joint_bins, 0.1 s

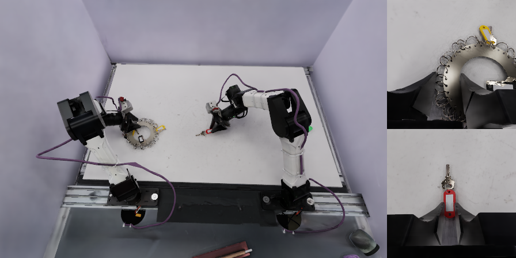R joints 25 126 82 -37 -56 -74, 325 -14 22, -27 79 -55, 96 29 -6, 20. L joints 30 119 65 -40 64 93, 355 352 23, 42 -79 -44, -88 -48 2, 45. Camera -186 41 880, 51 3 -86, 3 -100 -2

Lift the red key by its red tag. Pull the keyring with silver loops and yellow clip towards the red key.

125 125 125 127 128 136 22 121 122 118 147 127 111 111
